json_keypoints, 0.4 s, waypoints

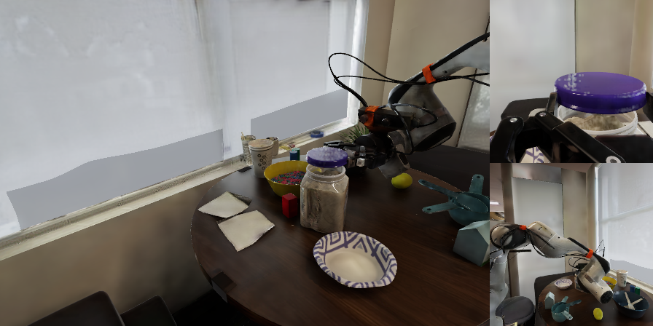R 576 82 171, 25 96 9, 97 -25 -1, 86. Camera 299 608 420, 68 -62 -39, -69 -71 -9
{"arm": {"points": [546.5, -33.8, 160.3, 525.2, 95.1, 171.2, 627.4, 68.9, 170.5]}}

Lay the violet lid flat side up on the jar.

{"arm": {"points": [547.5, -32.8, 152.5, 530.0, 94.8, 163.2, 623.2, 71.4, 162.9]}}
